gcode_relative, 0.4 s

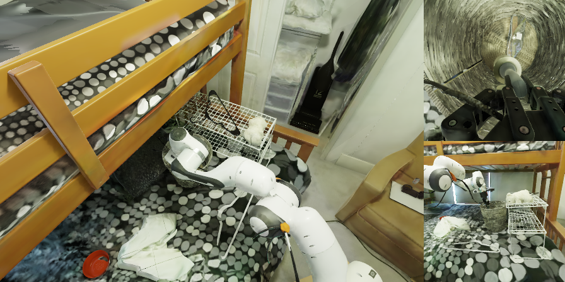R 762 361 243, 30 -4 -95, -19 -98 -2, 19. Camera 21 418 1213, 65 -19 -74, -28 -96 0

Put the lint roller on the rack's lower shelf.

G91 G1 X0.9 Y-0.2 Z1.0 A0.5 B-0.4 C0.0 S0.1
